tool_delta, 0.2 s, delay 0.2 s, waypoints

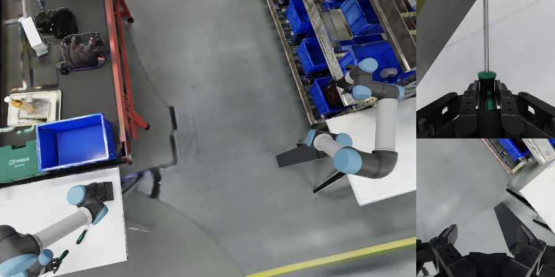R 804 1218 578, 2 100 0, 87 -2 -49, 85. L -1030 1572 -521, 2 100 -4, -77 5 63, 23. Camera 1650, 0 98 21, 100 0 0

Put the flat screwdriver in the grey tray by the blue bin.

L442353483513505426477
